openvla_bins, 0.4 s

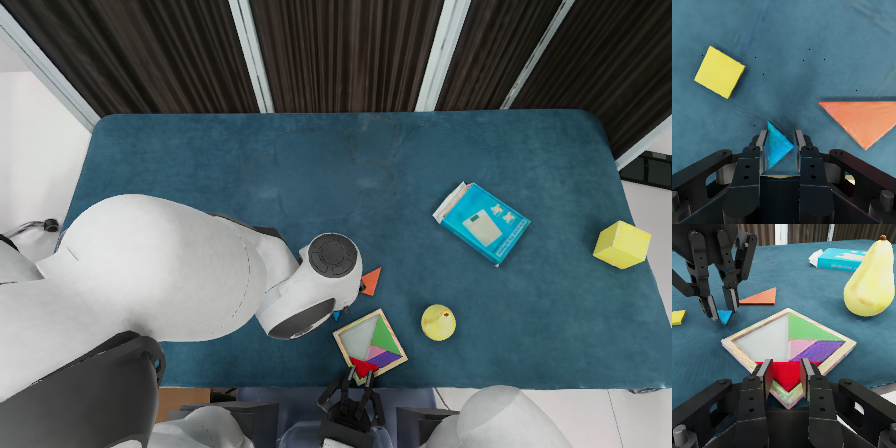R 49 312 780, 28 -62 73, 95 27 -14, 27. L -1 176 834, 1 40 91, 90 -41 17, 22. Camera 866, -1 -40 -91

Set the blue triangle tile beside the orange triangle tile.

128 128 128 128 128 128 80 128 130 134 128 128 128 1
